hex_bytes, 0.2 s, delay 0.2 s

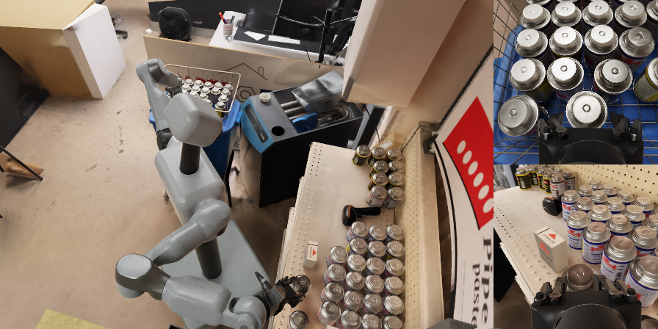R 193 1174 367, 61 62 49, 63 1 -78, 44. L -409 1473 1573, 1 95 33, 99 4 -15, 79. Camera 1267, 0 80 60, 100 0 0

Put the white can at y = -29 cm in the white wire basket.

9416508428D47FF756FFF8D97FC5387708CD8F91E5
